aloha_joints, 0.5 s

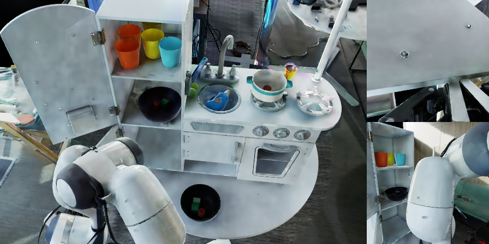R joints 49 51 20 -121 -127 100 71, 365 491 163, 94 18 -28, -28 -5 -96, 0. Camera -204 -18 1320, 65 12 -75, 19 -98 1
[0.861, 0.898, 0.354, -2.117, -2.217, 1.748, 1.237, 0.00]

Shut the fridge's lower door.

[0.826, 0.781, 0.371, -2.355, -2.148, 1.704, 1.351, 0.00]
